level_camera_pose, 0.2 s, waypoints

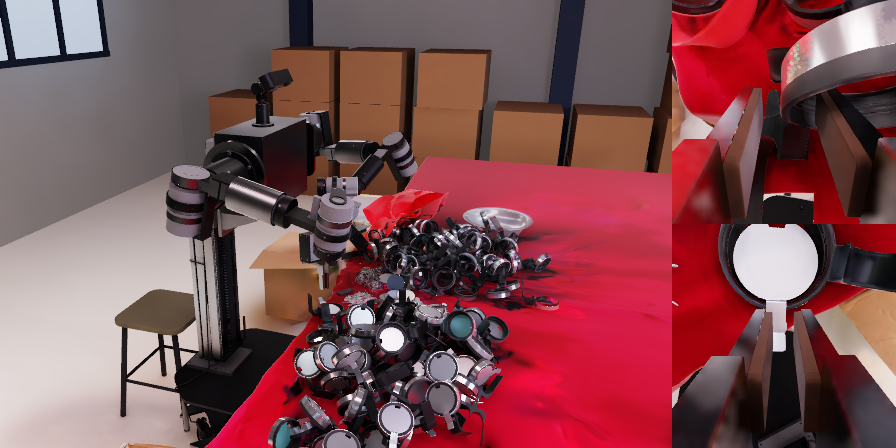R -35 773 1593, 3 99 -17, -75 -9 -66, 9. L 94 804 1973, 41 72 55, 51 32 -80, 22. Camera 856, 0 34 94, 100 0 0
R491693648503599483425491434009 L524701743541572555551532420022

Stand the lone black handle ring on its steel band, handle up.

R491693648504599484426492433009 L524701744541573555551532420011
